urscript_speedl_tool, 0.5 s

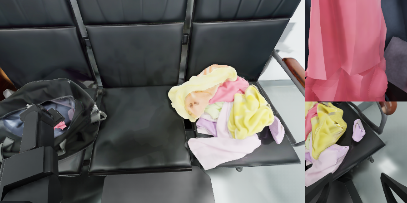R 527 461 2, 19 73 65, 85 20 -48, 82. L -474 628 238, -16 98 11, 61 1 79, 62. Base. Camera 695, 0 86 51, 100 0 0

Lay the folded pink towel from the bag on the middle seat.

speedl(in_tool([0.000, 0.000, 0.000, 0.00, 0.00, 0.00]), a=5) # right
rq_move(42) # right
speedl(in_tool([0.025, 0.002, -0.119, -0.08, 0.34, -0.03]), a=5) # left
rq_move(197) # left
set_base([0.000, 0.000, 0.000])
